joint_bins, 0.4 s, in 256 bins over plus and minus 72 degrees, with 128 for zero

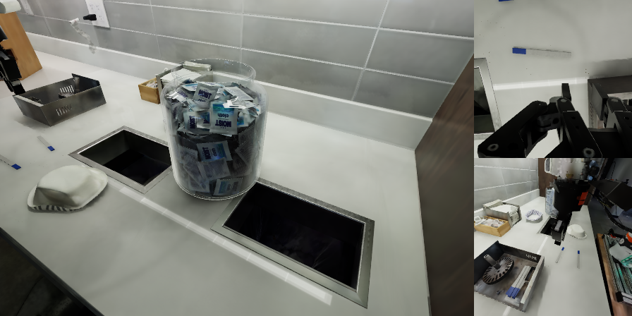R joints 10 -9 24 -137 3 129 32, 392 273 150, 0 -1 -100, 0 100 -1, 28. Camera 224 -541 395, 66 43 -61, 56 -83 3

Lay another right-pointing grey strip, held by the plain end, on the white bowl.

136 132 121 125 126 135 49 81
